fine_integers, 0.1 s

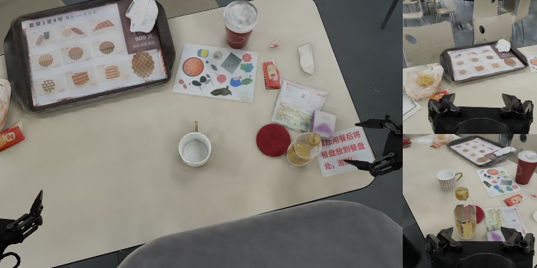R 263 -390 158, 40 63 -66, 83 -56 -3, 89. L 298 320 219, 79 -24 -57, -29 -96 1, 89. Camera 109 -15 1088, 25 -5 -97, -21 -98 0
26329,-38977,15761,-22535,-11778,-9892,8940,29769,31968,21856,26315,-3754,13832,8940

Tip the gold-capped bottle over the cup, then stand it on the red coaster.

26119,-37572,14119,-20836,-13082,-9967,8940,29769,31968,21856,26315,-3754,13832,8940
